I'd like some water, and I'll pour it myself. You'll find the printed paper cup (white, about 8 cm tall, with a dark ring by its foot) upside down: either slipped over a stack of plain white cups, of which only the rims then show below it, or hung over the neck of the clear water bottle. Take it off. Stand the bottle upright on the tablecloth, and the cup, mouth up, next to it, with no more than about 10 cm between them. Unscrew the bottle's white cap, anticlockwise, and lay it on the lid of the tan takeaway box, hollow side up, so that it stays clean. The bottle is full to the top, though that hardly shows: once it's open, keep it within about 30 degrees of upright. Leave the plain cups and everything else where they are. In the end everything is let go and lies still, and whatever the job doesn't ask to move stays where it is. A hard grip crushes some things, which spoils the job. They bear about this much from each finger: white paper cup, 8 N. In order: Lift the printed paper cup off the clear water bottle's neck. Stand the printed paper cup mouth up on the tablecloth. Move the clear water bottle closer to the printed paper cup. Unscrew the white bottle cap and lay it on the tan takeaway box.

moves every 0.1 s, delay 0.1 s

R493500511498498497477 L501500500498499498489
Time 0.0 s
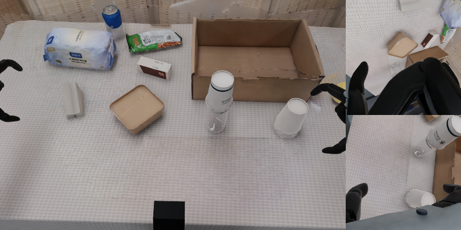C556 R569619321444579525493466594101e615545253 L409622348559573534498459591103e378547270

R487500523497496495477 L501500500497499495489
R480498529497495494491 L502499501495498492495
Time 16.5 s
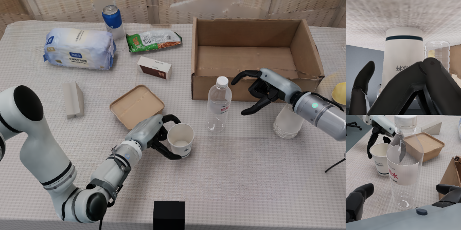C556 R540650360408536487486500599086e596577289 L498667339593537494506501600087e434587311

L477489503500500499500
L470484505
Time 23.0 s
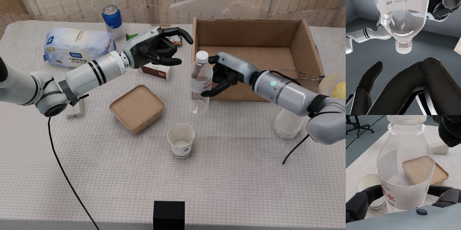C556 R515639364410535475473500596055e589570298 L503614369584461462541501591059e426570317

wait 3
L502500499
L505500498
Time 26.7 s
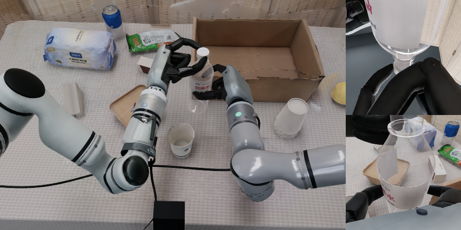C556 R514640364415535539542501591055e579592292 L514611364588460525473500596026e438583313

R497501499 L499497501
R497500498
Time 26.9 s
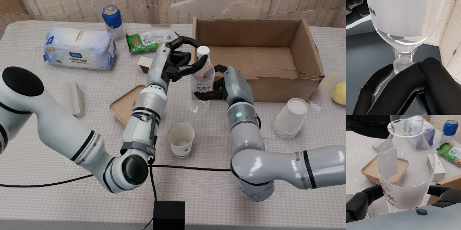C556 R515640364415535540543501590055e579592292 L514610364588460525473500596026e438582314

R497499498
R497499499
R497498499
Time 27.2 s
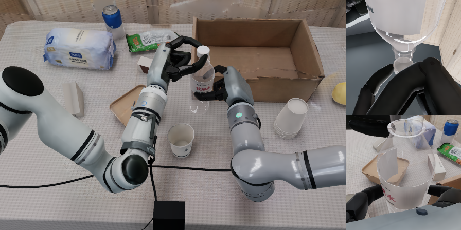C556 R515640364415535539542501591055e579592292 L514610364588460525473500596026e438582314

R498499499
hold
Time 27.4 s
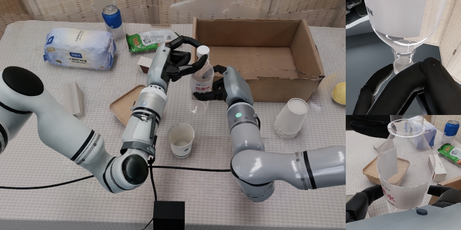C556 R514640364415535539542501591055e579592292 L514610364588460525472500596026e438582314

hold
hold
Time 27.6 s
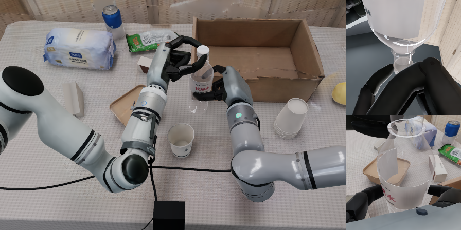C556 R514640364415535539542501591055e579592292 L514610365588460525472500596026e438582314

R502502497 L498502500501500503490
R503503494500499500490 L496504500503500506490
R507507487500498499490 L493508500506501511490
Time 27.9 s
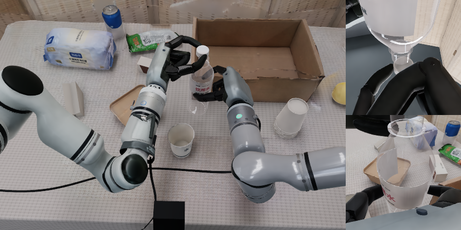C556 R515641362415535538541501591055e580593291 L513611365590463525472497596026e438582314

R509510483501496499490 L491510500509501515490
R511512480500496499490 L488511500511501517490
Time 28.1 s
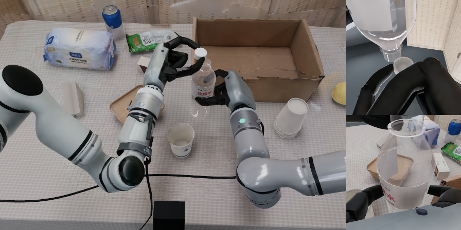C556 R516642360414535537539500592055e581593290 L512612365592469523473491596026e438582314

R511512479500496499490 L489511500511502517490
R511512478500496500490 L489511500510502517490
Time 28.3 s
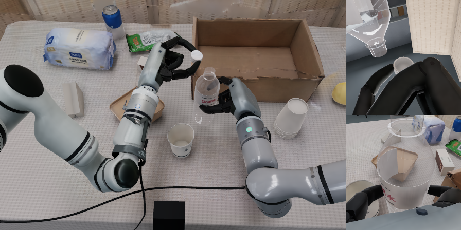C556 R519645355413536534536500593055e584593287 L509615365596482519477477595026e437581314

R511512478500496499490 L488511500510501517490
R510511481500496499490 L488511500510501517490
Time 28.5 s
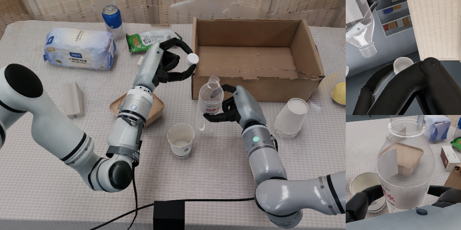C556 R520647351412536532534500594055e586593285 L507617365598490517480470593026e437581314

R508511483500496500490 L488512500511502517490
R506511489 L489512499511502517490
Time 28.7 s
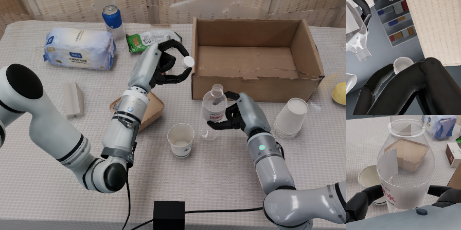C556 R522649347411536529532500595055e588593283 L505619365599500516485461591026e437581314

R504510494 L489512499510502518490
R501509498 L490512498510502517490
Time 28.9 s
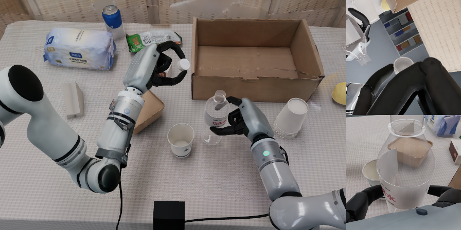C556 R523652345411536528530500595055e589594282 L502622365598514515493451587026e437581314

R499510499 L489511500510502517490
R499507499 L489511499510502517490
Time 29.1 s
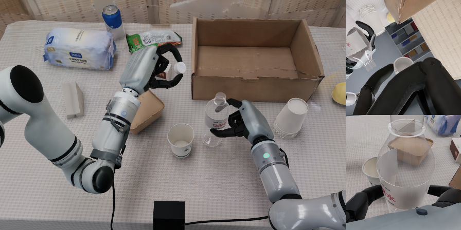C556 R523654345411536528530500595055e589595281 L500624365595525516501444583026e437581314

R500505499 L489512499510502517490
R500503500 L489511499510502517490
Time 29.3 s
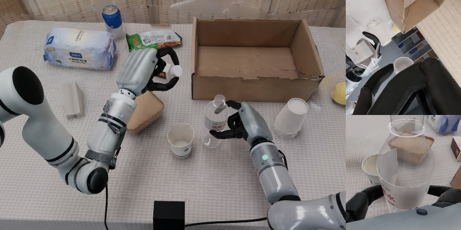C556 R523655345411536528530500595055e588595281 L498626365592535517509438578026e437581314

L490512498510502517490
L490512498510502517490
